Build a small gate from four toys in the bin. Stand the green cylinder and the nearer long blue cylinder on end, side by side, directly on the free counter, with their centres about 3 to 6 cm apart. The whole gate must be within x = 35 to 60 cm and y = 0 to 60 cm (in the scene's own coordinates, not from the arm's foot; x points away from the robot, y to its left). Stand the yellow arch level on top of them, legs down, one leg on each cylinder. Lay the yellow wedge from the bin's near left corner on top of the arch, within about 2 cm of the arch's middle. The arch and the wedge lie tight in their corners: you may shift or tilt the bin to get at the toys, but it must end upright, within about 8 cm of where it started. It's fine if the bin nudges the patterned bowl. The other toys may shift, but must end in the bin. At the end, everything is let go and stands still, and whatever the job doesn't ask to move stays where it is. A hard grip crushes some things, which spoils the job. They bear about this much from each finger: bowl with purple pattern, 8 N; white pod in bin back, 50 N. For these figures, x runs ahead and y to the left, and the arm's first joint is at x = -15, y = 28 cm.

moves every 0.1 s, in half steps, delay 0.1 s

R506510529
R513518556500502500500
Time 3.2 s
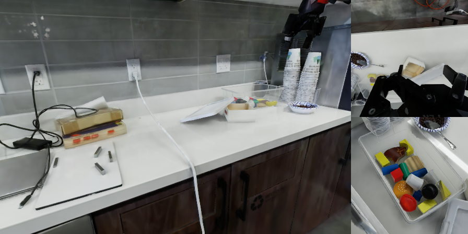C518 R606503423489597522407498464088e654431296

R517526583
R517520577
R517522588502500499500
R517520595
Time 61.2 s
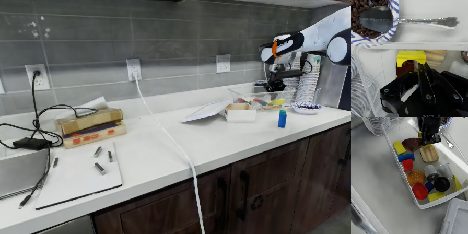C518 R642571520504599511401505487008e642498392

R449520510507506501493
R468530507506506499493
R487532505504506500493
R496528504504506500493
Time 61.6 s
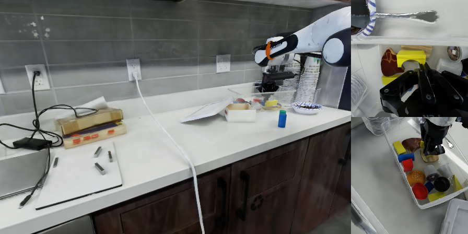C518 R633573520503599513401505487008e638499392

R499516503504506500493
R499506503503506501493
R498500501497506499520e504542504
R500502500491506500520
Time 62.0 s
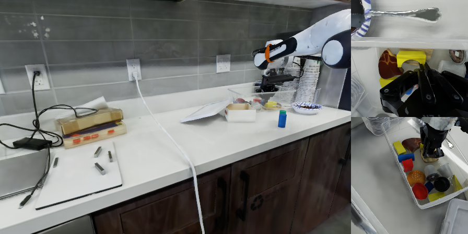C518 R633576521503599513401505487008e638501392

R499486503498506501533
R503474510509506500524e500468496
R511470508508508503529e498430492
R515466499504508503520e502418490
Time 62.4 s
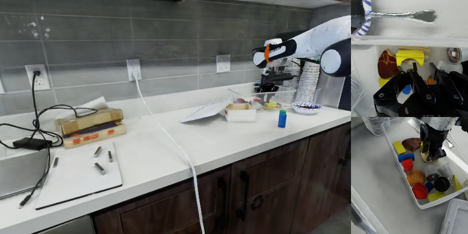C518 R632574521504599512401505486039e639505392

R528472479496506504527
R535482467490506507518e516430492
R536494461487504509526
R530502458488502511519
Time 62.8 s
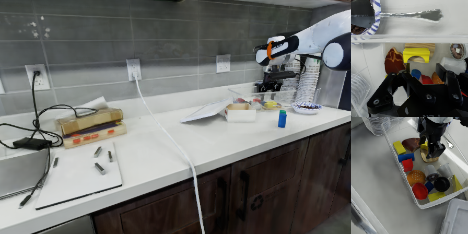C518 R637572521504599512401505489066e640501392

R516504465489500510510
R501504470491500509500
R490510476495500507500
R486514480496500509500
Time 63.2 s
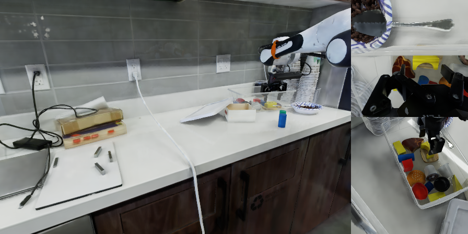C518 R641574518502600508401503490081e642499392

R486516482497500508500
R487514488499500507500
R487514491499498507500
R487512493501498506500
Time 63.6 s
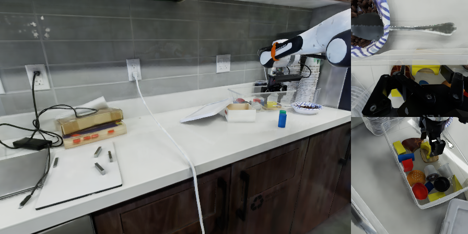C518 R641577516502600506401503490081e642499392

R487514496501500506500
R487514497501500506500
R487510497501500506500
R488506499503500505500
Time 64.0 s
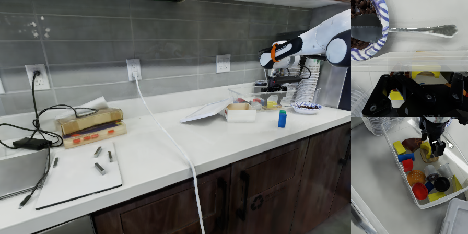C518 R641579516502600506401502489081e642499392

R488504499503500505500
R488502499503500505500
R487502497501500506500
R489500496501500506500
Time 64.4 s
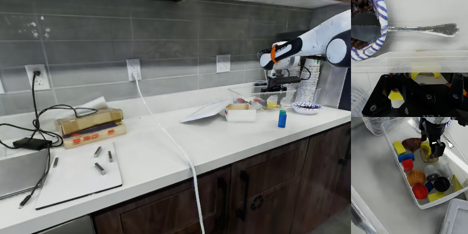C518 R641579516502600507401502489081e642499392

R494498492
R500500491
R504500489
R503502492
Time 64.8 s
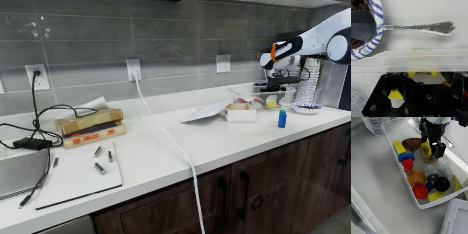C518 R639579516499600508401500489081e642498392

R502502495
hold
hold
hold
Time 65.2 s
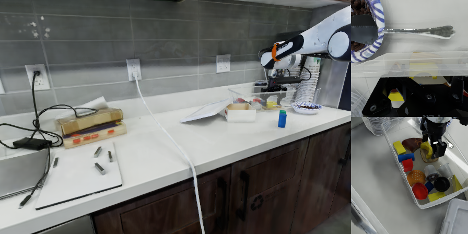C518 R640579515499600507401499489081e642496391

hold
hold
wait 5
R499500503500500500460
R499500503500500500460
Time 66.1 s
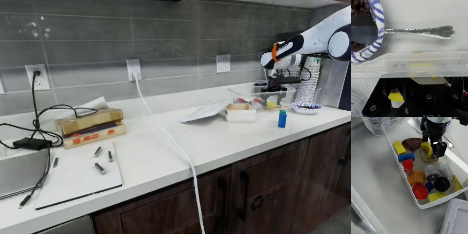C518 R640579515499600507401499489079e642496391

R499500503500500500460
R499500503500500500460
R499502503500500500460
R499502503500500500460
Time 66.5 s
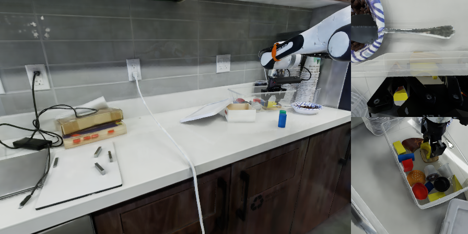C518 R640579515499600507401499489060e642496391

R501504502500500500460
R500504500
R500504500
hold
hold
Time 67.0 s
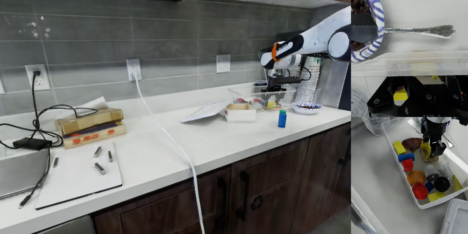C518 R640579516499600507401499489060e642496391

R501454502
R499406503
R500362504502504504490
R502336504505510509490
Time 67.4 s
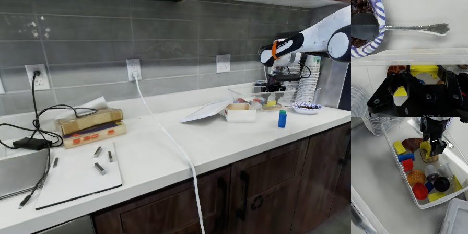C518 R639573517498600507401499489060e642496391

R505330497505520520490
R506336490505528527490
R502368472495534534490
R494398458486538539490
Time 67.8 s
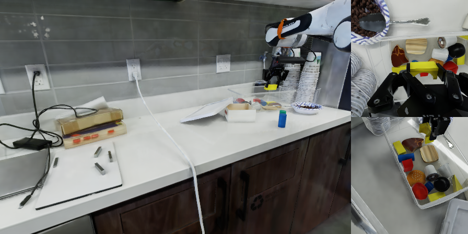C518 R639549519490599512401491495060e644489390

R486442442475538539490
R483472435470538538490
R479490432464536534490
R477496429461536533490
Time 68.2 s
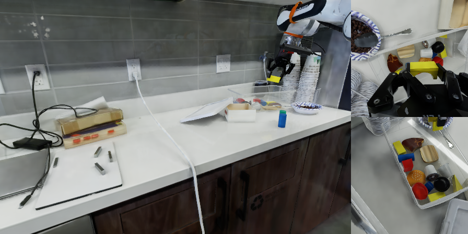C518 R638540512472596506405472513060e649484388

R477494429460536532490
R477494433457536531490
R477494429460538532490e526446476
R476494427463540532490e525416461
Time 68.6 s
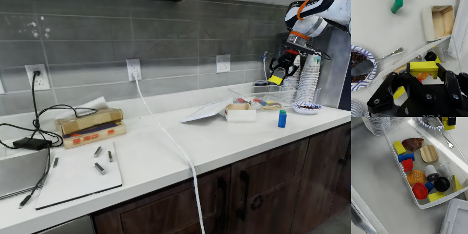C518 R635539503457590494414461532060e653484388

R477496420465542533490
R474490410465544533490
R473486402467546532490
R472486395467546532490
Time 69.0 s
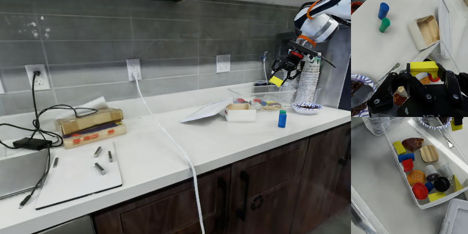C518 R632540496439579490430452552060e657477384

R469488390467546532490
R469492386465546533490
R469496386464546531490
R470500387466544531490
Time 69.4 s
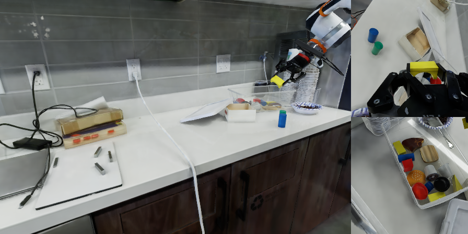C518 R629538487423564494451448570060e660464377

R472504395466544531490
R474508401466546531490
R476512409465546529490
R478516412463544530490
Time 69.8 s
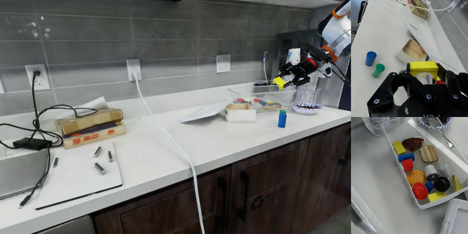C518 R626539477412548502476451584060e662456369

R478518417463544530490
R477518420463544530490
R478520421463544530490
R478520421463542530490
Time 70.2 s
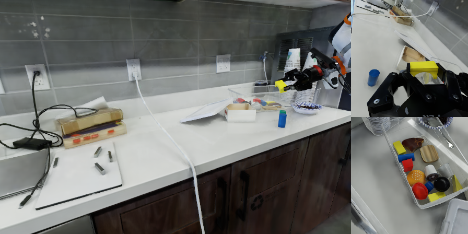C518 R624541471406532515501460592060e663451365

R480520421462542531490
R480520421463540532490
R480520421463540532490
R480520421463540532490
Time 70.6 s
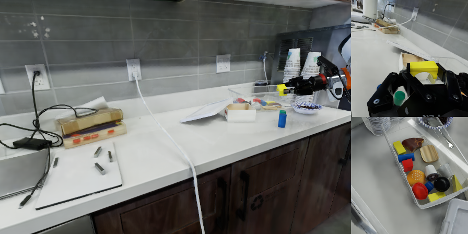C518 R623544465406517531526474593060e664449361

R481524422465536529490
R480528425466530526490
R483538435473522518490
R484544443479512513490
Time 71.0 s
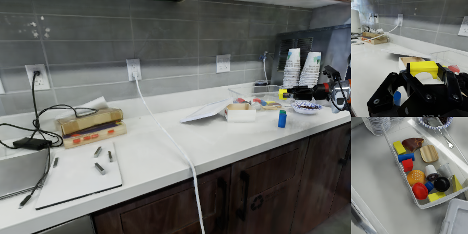C518 R621548460411507546545491589060e664447359

R487542453486506507490
R487542462488504504490
R488540468490502503490
R486538469492500502490
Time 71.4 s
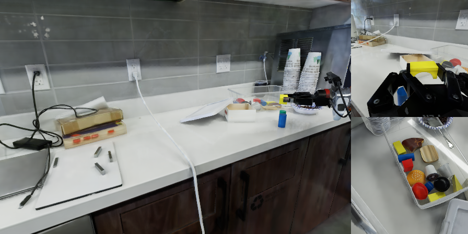C518 R621552457413506549549497587060e664448360

R487536471492500502490
R488534472494500501490
R489532474494500501490
R490532476494498501490
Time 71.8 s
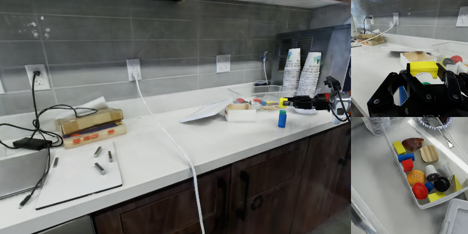C518 R621556457413506550550497587060e665450362

R490526476494498501490
R491520478494498501490
R491514478494498501490
R490512476494498501490
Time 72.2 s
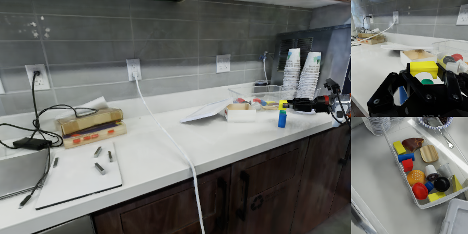C518 R621558457414506550550497587060e666451363

R490510476494498501490
R490510476494498501490
R491506478494498501490
R494504483
